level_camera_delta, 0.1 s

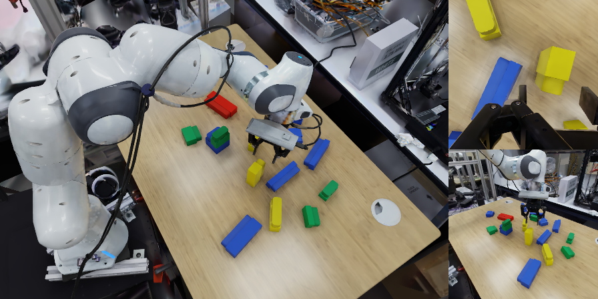R 128 847 506, -15 96 -22, -90 -4 44, 60. Camera 978, 0 85 53, 100 0 0

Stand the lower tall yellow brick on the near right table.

R510500512477511508499
